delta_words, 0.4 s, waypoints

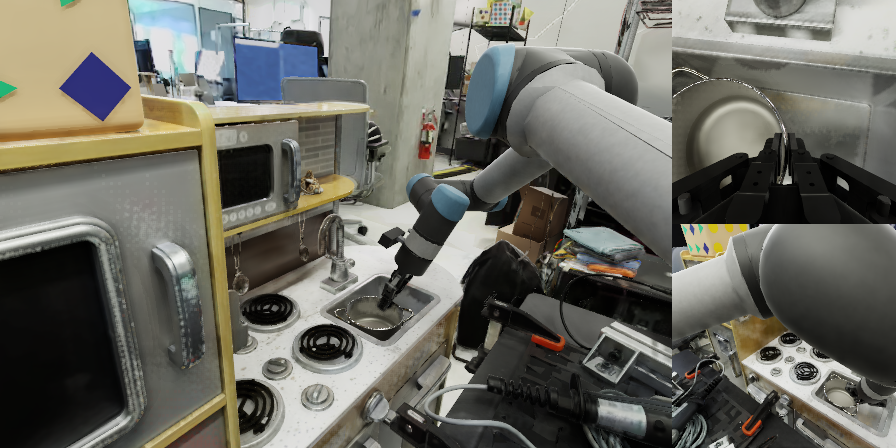R 135 489 765, -39 92 6, 49 15 86, 6. Camera 548, 1 36 93, 100 -4 0

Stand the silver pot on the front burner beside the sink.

R up 94 tipaway 0 close 6
